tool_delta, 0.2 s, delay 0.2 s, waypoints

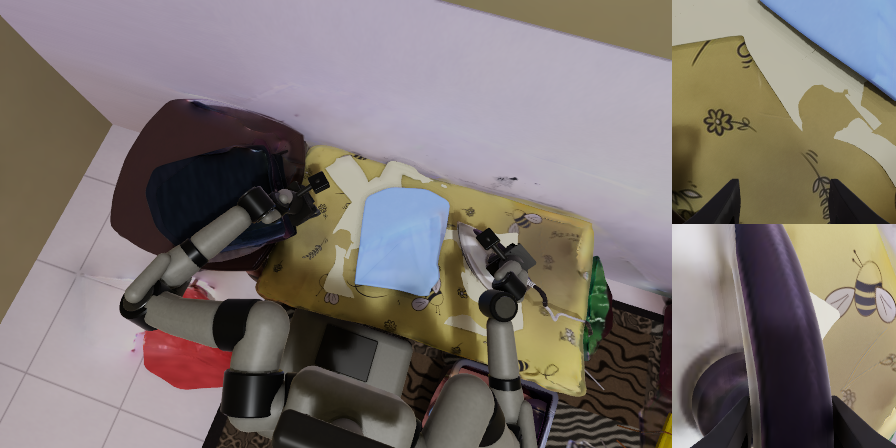R 454 1013 212, 22 85 48, 72 -48 51, 32. L -60 993 339, 51 85 15, 44 -11 -89, 38. Camera 1181, 0 96 28, 100 0 0

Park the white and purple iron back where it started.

R456535499495497504468 L507525513500501500501
